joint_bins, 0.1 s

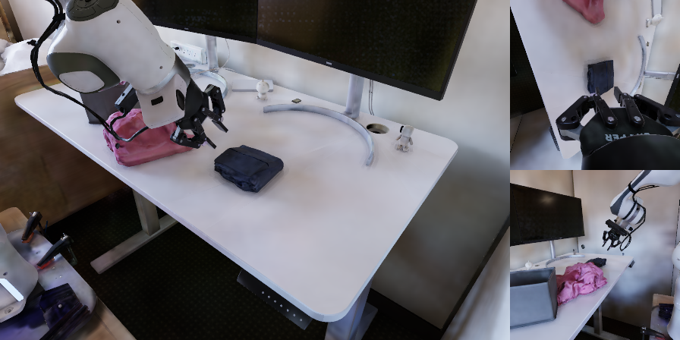R joints -23 -24 -12 -150 33 153 32, 433 -263 141, 57 -1 -82, 82 -3 57, 38. Camera 5 -729 498, 63 52 -58, 64 -77 0

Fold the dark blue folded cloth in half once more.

done
